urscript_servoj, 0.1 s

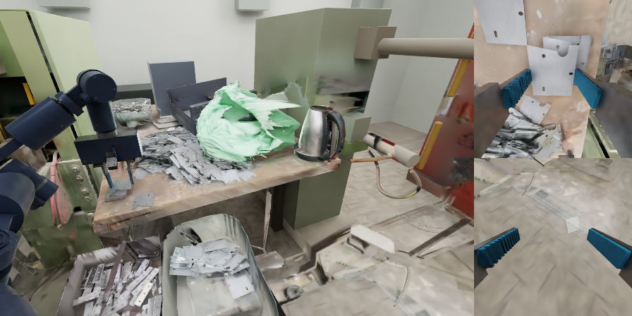R joints 123 -100 107 21 -57 -8 -142, 638 -430 -474, 74 -4 -68, -3 -100 2, 92. L joints -148 -24 122 -91 -77 119 115, 427 679 38, -1 0 -100, -77 64 0, 57. Torso joints 224. Base. Head 34 28. Camera 130 37 443, 73 49 -48, 55 -84 -1
servoj([2.1520, -1.7378, 1.8680, 0.3746, -0.9872, -0.1399, -2.4820]) # right
rq_move(0) # right
servoj([-2.5852, -0.4206, 2.1207, -1.5835, -1.3357, 2.0717, 2.0044]) # left
rq_move(97) # left
set_torso([0.224])
set_base([0.000, 0.000, 0.0000])
set_head([0.5943, 0.4869])

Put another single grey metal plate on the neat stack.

rq_move(3) # right
servoj([-2.5535, -0.3827, 2.1012, -1.6155, -1.3642, 2.0607, 1.9949]) # left
rq_move(116) # left
set_base([0.000, 0.000, 0.0001])
set_head([0.5926, 0.4870])
